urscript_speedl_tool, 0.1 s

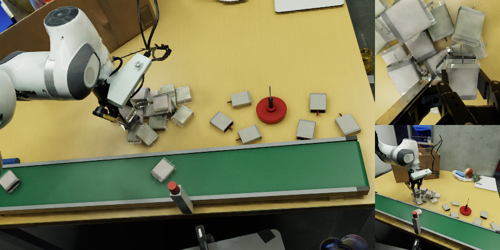R -348 791 552, 0 100 0, -45 0 -89, 40. Camera 871, -19 84 52, 98 22 0

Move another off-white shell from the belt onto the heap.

speedl(in_tool([0.000, 0.000, 0.041, 0.00, 0.00, 0.00]), a=5)
rq_move(238)
